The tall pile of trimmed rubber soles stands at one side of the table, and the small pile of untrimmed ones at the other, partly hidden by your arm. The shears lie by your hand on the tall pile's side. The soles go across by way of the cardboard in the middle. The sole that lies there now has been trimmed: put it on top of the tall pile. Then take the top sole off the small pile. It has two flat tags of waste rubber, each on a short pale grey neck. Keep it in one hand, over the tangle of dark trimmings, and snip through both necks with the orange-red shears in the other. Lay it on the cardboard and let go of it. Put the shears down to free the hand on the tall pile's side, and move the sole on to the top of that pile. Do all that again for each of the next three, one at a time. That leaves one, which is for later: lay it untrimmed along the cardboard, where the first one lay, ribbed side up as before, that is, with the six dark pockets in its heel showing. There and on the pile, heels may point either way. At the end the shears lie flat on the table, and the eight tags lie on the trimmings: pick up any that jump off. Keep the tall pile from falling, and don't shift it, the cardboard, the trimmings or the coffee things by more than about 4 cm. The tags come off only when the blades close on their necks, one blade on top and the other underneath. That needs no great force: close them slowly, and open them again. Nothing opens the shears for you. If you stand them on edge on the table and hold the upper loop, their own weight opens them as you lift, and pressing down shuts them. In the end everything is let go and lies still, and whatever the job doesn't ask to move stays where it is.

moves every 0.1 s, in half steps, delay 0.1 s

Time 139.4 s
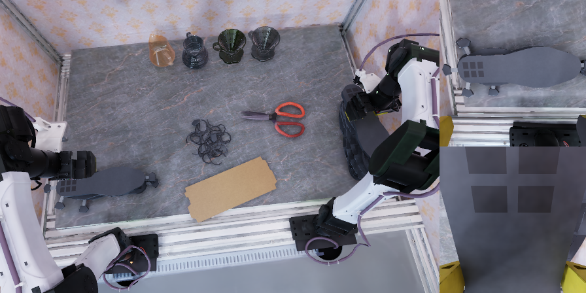C572 R606686335501600495598500520067 L403658289490597521599508508092

R550546507495522497490
R545552507495520497490
R529546504496514495490
R517542499495508497490
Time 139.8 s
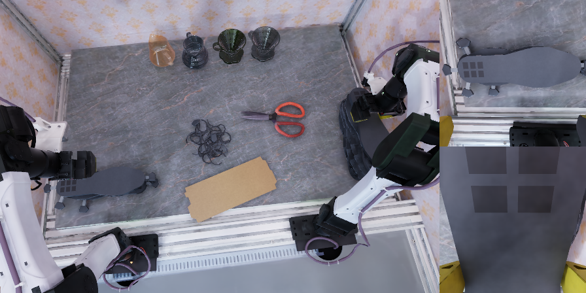C572 R611690335499600492599501510067 L403658289490597521599508508092

R510536494495504497490
R511532491493502498490
R510528494493502498490
R510526494495502497490
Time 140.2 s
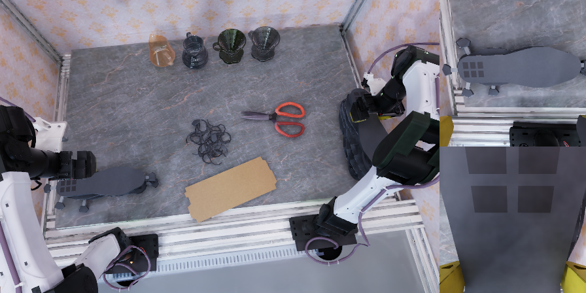C572 R611692336499600492600501509067 L403658289490597521599508508092

R510526494495502497490
R510526494495502497490
R510520494495502497515
R512514495495502497515
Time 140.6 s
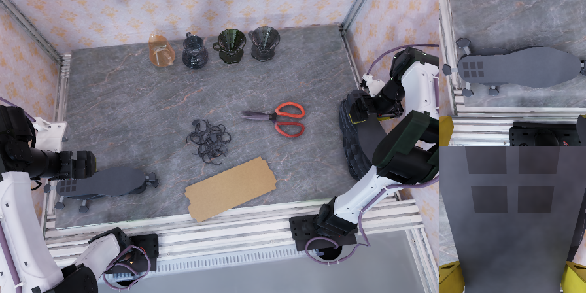C572 R612694335500600491600501509067 L403658289490597521599508508092

R507506496497502497514
R503504497
hold
hold
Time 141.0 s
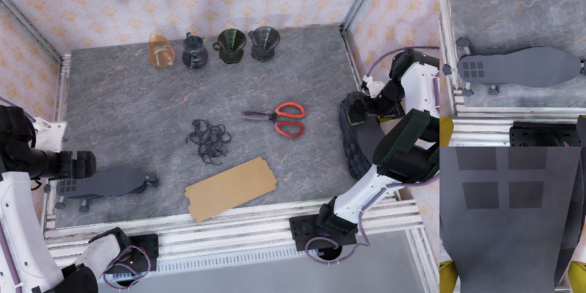C572 R613695335501599490600500508080 L403658289490597521599508508092

R493492485493500504500
R485482473487500506500
R487456475487500506500
R489432478490500506500
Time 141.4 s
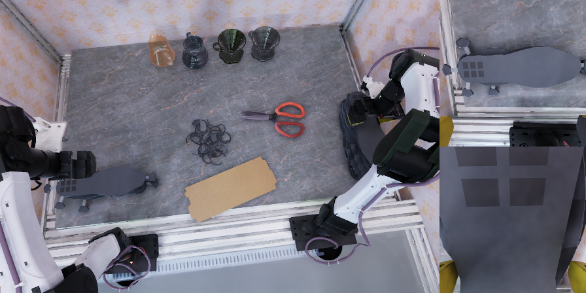C572 R613695334501599488600500508080 L403658289490597521599508508092

R499416498498500501500
R502416509504500499500
R497444500
R494470490
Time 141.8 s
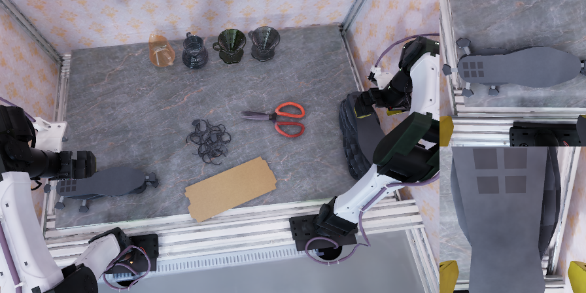C572 R614684337502600492600498508080 L403658289490597521599508508092

R490488482491500505500
R492488484493498504500
R493488488495498504500
R494486490
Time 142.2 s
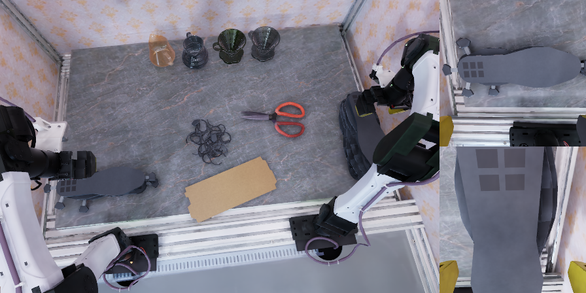C572 R614683336502600491600499508080 L403658289490597521599508508092

R495488491
R496490495
R497496497
hold
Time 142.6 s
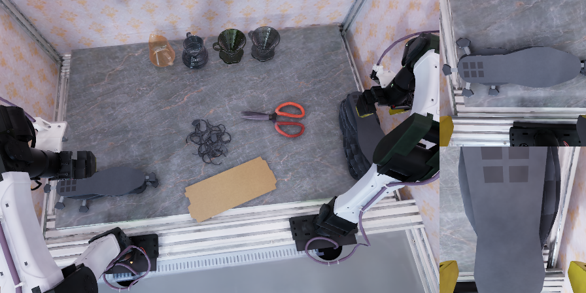C572 R613682335501599489600500508080 L403658289490597521599508508092

hold
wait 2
R484502518514494504500 L494508502500490500500
R470504533528490508500 L488514505501480502500
R449506532534482513500 L485528504499464498500
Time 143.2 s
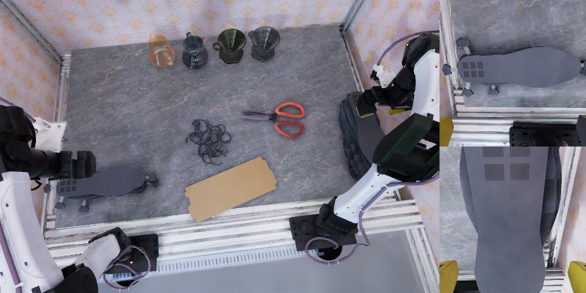C572 R613681335501599489600500508080 L403658289490597521599508509092

R433500529541476515500 L484540503497452497500
R423490530547470516500 L481546505496444495500
R419486531550468516500 L481548508496440495500
R420490533550468516500 L478548511498438494500
